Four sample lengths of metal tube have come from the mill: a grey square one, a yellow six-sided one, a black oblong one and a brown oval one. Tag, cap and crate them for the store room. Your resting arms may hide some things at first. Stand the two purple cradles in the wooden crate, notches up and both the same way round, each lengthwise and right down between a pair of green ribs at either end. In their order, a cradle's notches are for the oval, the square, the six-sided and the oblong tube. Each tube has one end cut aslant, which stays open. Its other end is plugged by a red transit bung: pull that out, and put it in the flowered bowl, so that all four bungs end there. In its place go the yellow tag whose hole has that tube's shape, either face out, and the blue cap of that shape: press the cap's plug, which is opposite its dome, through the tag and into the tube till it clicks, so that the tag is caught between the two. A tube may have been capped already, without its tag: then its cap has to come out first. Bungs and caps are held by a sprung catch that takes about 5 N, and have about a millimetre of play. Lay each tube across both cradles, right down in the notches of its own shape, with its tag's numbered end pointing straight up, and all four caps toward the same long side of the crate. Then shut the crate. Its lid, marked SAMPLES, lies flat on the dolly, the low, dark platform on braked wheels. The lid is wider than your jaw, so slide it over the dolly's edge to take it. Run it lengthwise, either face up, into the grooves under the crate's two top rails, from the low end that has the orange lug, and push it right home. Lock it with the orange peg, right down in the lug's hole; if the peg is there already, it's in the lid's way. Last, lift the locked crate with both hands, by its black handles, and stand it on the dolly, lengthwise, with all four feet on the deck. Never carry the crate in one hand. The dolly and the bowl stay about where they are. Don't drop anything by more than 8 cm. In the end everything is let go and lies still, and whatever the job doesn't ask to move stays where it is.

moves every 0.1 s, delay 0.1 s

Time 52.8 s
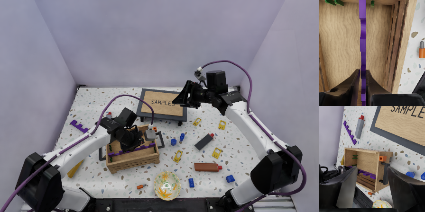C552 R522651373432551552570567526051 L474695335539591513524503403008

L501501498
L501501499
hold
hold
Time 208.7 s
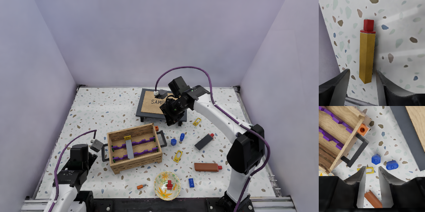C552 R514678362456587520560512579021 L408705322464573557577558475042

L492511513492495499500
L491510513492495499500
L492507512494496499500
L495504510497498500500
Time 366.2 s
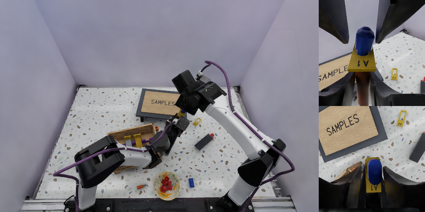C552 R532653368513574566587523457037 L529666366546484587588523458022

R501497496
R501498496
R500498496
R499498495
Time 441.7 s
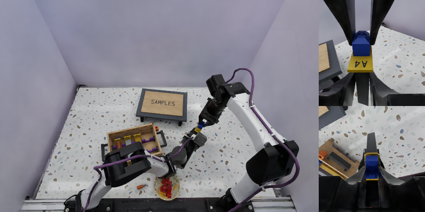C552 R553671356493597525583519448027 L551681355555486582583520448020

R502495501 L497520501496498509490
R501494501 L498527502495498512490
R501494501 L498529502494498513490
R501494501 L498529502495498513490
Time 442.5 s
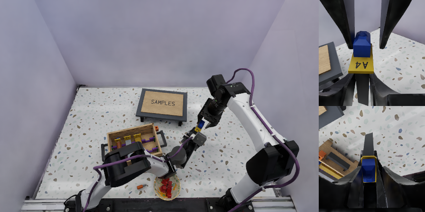C552 R554671356494597524583518448035 L551681355555486583583520448020

R502483501 L500521506491501505490
R500490502497498500500 L501523509486503503490
R500498499496498499500 L499531513473503501490
R499500498497498500500 L496533517463503499490
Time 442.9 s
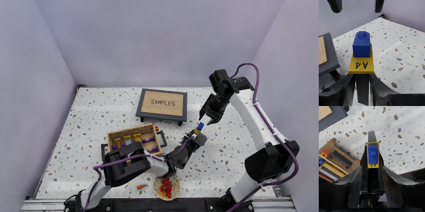C552 R555666357494597524583518447035 L550688356556497583582521446020

L485525520453498495490
R499498500 L477517518447494491490
R499498501 L465503514446488488490
R499498501 L457495510448484487490
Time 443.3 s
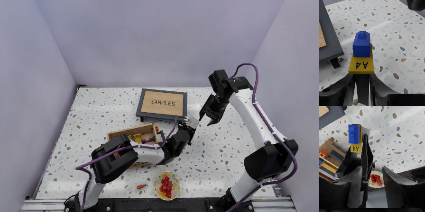C552 R555666356495597522583517447035 L544692364553527581584495447020

R499498501 L446489503451480489490
L439486497453478491490
L431491485456477497490
L427495476458477501490
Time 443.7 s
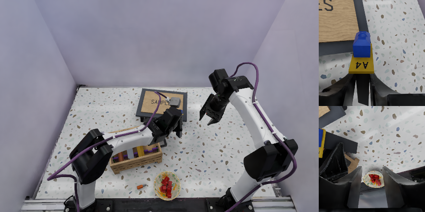C552 R555666356495597522584517448035 L528684369542553573590466473020

L424505461459479509490
L423512451459481514490
L431515447462484517490
L438514447466486517490
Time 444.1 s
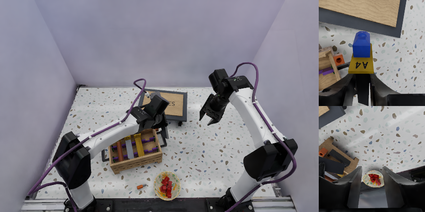C552 R555666356494597522584517448035 L507680362526577558594466504020

L451508457474489514490
L462502466480491510490
L475496480487493506490
L485494490493495502490
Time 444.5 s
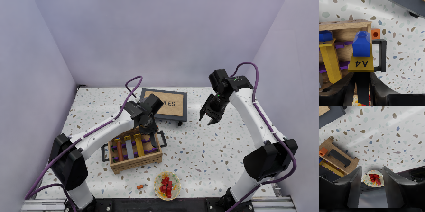C552 R555666356494597522584517448035 L494682351511591541596480519020

L491496494495496501490
L494499495496497501490
L495501496496498501490
L496501497497498501490
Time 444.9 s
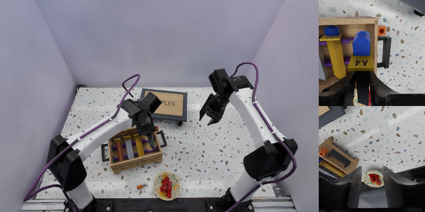C552 R555666356494597522584517448035 L492680349509592539596481522020

L496501498497498501490
L496501498497498501490
L497501499497498501490
L498501499
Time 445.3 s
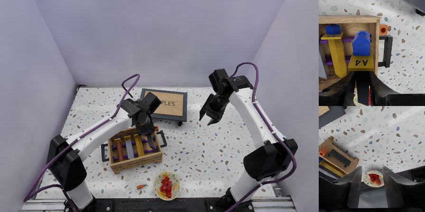C552 R555666356494597522584517448035 L491680349509592538596482523020

L499503499
L500505499
L500505500
L500505500
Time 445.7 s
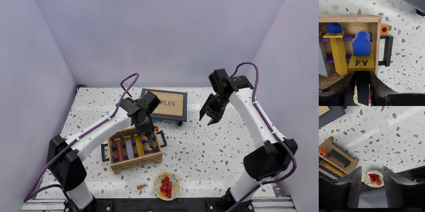C552 R555666356494597522584517448035 L491679349508592537595482524020

L501505501
L501504501
L501504501
L501503501
hold
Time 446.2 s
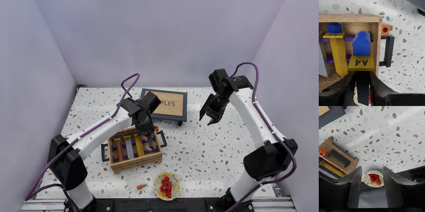C552 R555666356494597522584517448035 L491680349508593536595483524020

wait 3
L501501501502501500490
L502503502
L502510502
L501517502501500502490
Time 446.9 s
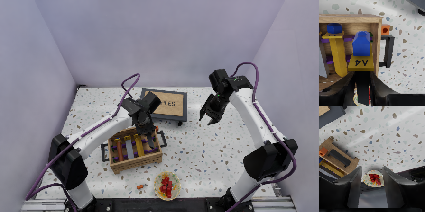C552 R555666356494597522584517448035 L491680349508593537595482524020

L499528499498500505490
L496536497495500507490
L495533497495500507490
L495531496496500507490
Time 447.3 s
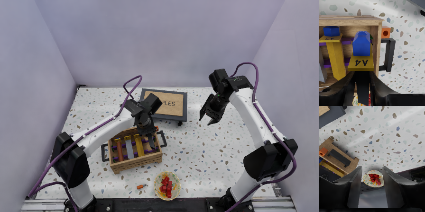C552 R555666356494597522584517448035 L492685350506594535596484525020

L495526497496500506490
L495524497497500506490
L495523497497500506490
L495521496497500506490
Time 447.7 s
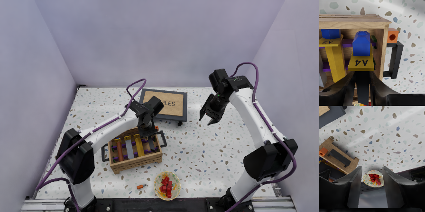C552 R555666356494597522584517448035 L492691350503595531596489525020

L494519496497500506490
L494519496497500506490
L494517496498500505490
L494515496498500505490
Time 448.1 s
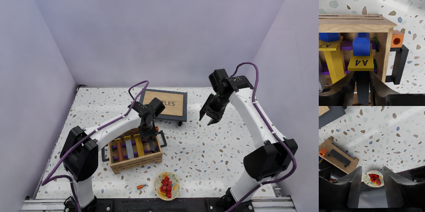C552 R555666356494597522584517448035 L492695350501596528596492525020

L494514496498500505490
L494513496499500505490
L494511496499500504490
L494508496500500504490
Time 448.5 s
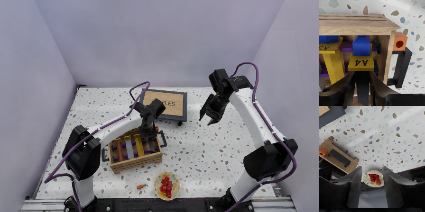C552 R555666356494597522584517448035 L492696350500596527596493525020

L494507496500500503490
L494508496500500503490
L494508496500500503490
L494507496499500503490
L496503497
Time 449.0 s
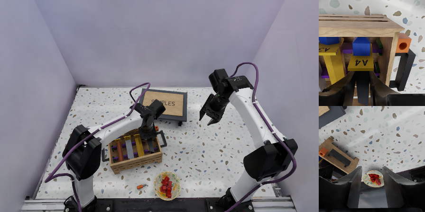C552 R555666356494597522584517448035 L491698349498596527597495526020

L499500498
hold
L499500498
L500500498
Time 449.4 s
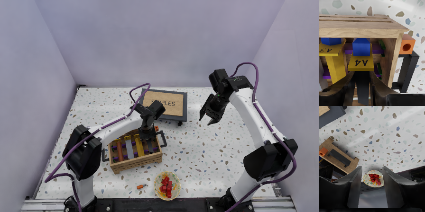C552 R555666356494597522584517448035 L491698349497596527597496526020

L500500498
L500500498
L500500498
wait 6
L500500500
L501501500
L501503500
L501505500499500501490
L501508500
L502510501
L502513501498500502490
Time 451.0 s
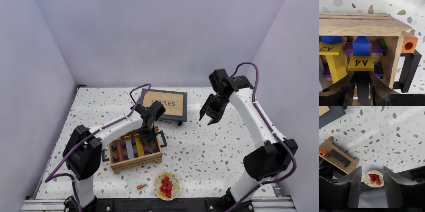C552 R555666356494597522584517448035 L490699348496596526597497525020

L502516502
L502513503
L502511503
L502511503500500501490
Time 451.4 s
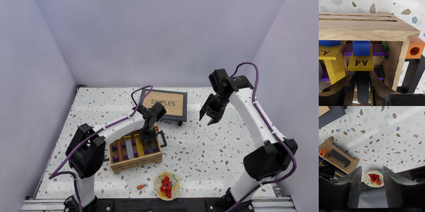C552 R555666356494597522584517448035 L490702348495597524597499525020

L502511503
L502512503
L501512503499500501490
L501511503
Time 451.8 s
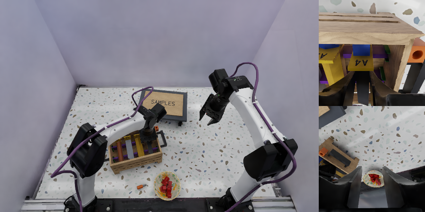C552 R555666356494597522584517448035 L490704348494597523597500525020

L501510503
L501507503
L501506503
L501505503
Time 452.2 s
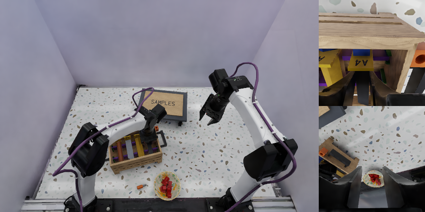C552 R555666356494597522584517448035 L490705348494597523597501525020

L501505503
L501505502
L501505502
L500504502
L500504502
L500504502
L501504502
L500504502500500501514
L501504502500500501510
L501504502500500501509
L499498500
L499493499
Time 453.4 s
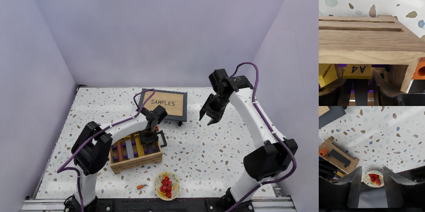C552 R555666356494597522584517448035 L491708349492597522597502525030

L499493499
L498489498
L497486497500500500500
L495476494499500501500
L493467492498500502500
L497450503501503499500
L501438513505506496500
